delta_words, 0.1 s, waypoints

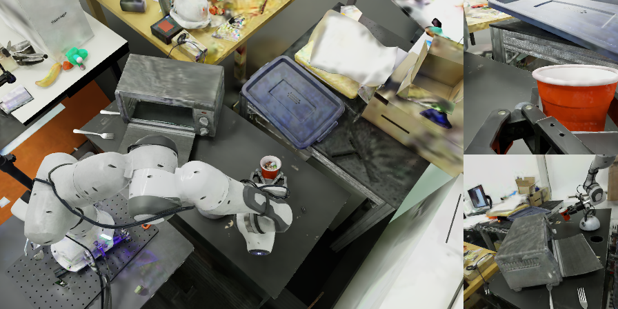R 143 1213 562, 16 20 97, 99 -2 -16, 68. Camera 1299, 0 89 45, 100 0 0

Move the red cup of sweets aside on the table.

R left 1 down 8 ccw 1 tipleft 1 close 1
